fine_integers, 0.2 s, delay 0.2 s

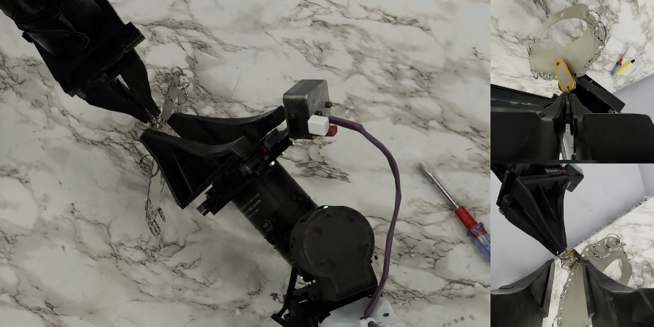R 363 162 182, 39 88 26, 83 -22 -51, 34. L 369 192 203, 13 -31 -94, 80 -52 29, 2. Camera 134 -4 755, 36 14 -92, 37 -93 0
36254,16154,18246,-13452,-4122,-12128,3439,36854,19199,20346,24786,12951,-370,184

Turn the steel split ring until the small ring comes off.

36330,16564,18199,-12965,-5386,-12356,3500,36808,19204,20342,24779,12978,-393,0
